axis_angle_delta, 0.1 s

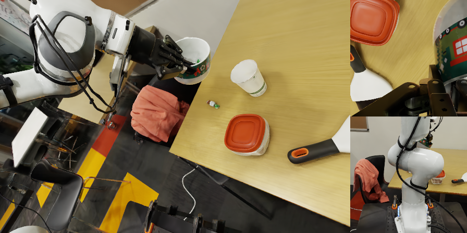R 546 -171 289, 14 -29 -95, 97 23 7, 9. Camera 214 -521 585, 39 71 -59, 26 -70 -67

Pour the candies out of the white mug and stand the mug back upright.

position: 2.2 -3.7 -0.5; rotation: 0.75 0.19 -0.64 10.0; gripper: 0.0
